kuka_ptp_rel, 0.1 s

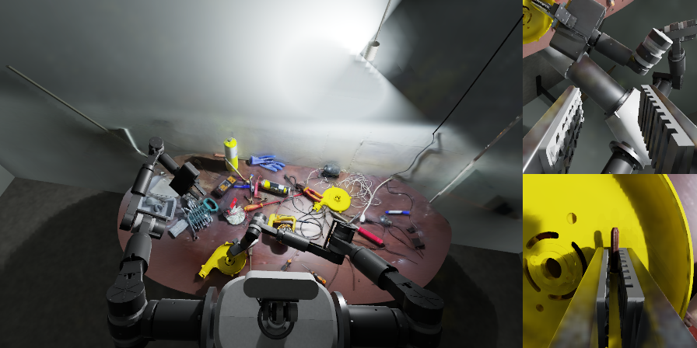R joints -44 109 18 -58 43 76 33, 357 155 46, 3 28 -96, 60 -77 -20, 5. L joints -142 -75 115 -49 -102 121 -36, 522 316 319, -59 -74 -31, 35 -58 74, 32. Camera -97 49 1439, 55 0 -83, 3 -100 2

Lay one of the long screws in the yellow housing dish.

R: GRIP(0.8)
L: GRIP(31.4)
